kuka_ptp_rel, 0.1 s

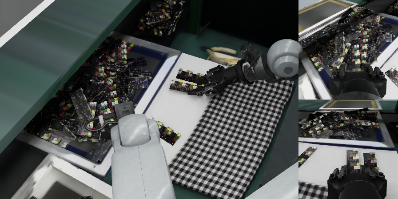R joints 85 -68 -158 116 19 -28 7, 387 -189 19, 75 17 -64, 21 -98 -1, 39. L joints 12 -43 57 -95 -63 24 -17, 526 68 52, 58 -43 -70, -65 -76 -7, 53. Camera 149 550 889, 30 -56 -77, -88 -47 0

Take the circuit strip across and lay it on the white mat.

R: PTP_REL {A1 -0.01, A2 -0.06, A3 0.00, A4 -0.04, A5 0.00, A6 0.07, A7 0.08}
R: GRIP(53.9)
L: PTP_REL {A1 -0.24, A2 -0.44, A3 0.01, A4 0.56, A5 -0.42, A6 0.61, A7 0.28}
L: GRIP(53.6)
